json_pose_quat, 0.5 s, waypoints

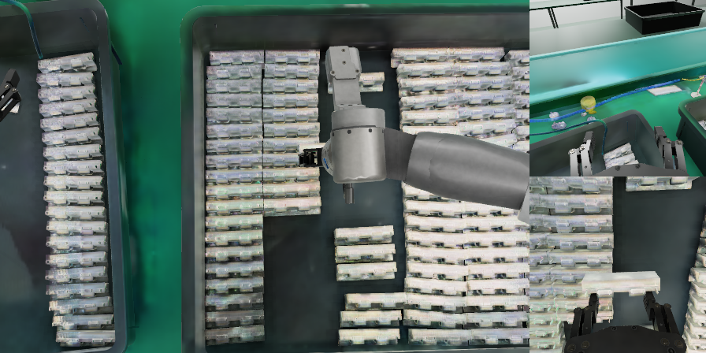R 395 -86 102, 18 1 -98, 1 -100 -1, 55. L 464 339 325, 92 -25 -29, -26 -97 1, 72. Camera 177 20 1046, 20 -1 -98, -4 -100 0
{"right": {"position": [0.395, -0.086, 0.102], "rotation": [0.005, -0.996, -0.006, -0.088], "gripper": 0.055}, "left": {"position": [0.464, 0.339, 0.325], "rotation": [0.082, 0.796, -0.100, 0.591], "gripper": 0.072}}

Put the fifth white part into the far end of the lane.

{"right": {"position": [0.463, -0.126, 0.103], "rotation": [0.005, -0.996, -0.002, -0.091], "gripper": 0.044}}
